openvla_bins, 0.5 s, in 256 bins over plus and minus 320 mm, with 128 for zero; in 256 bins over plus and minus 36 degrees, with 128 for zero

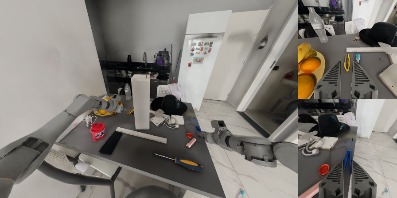R 381 248 624, 1 22 97, 100 1 -2, 29. L -209 99 820, 38 23 90, 88 22 -42, 45. Base. Camera 524, 0 -89 -46

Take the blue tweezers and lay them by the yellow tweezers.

129 121 124 128 129 129 0 128 128 128 128 128 128 99 128 128 128
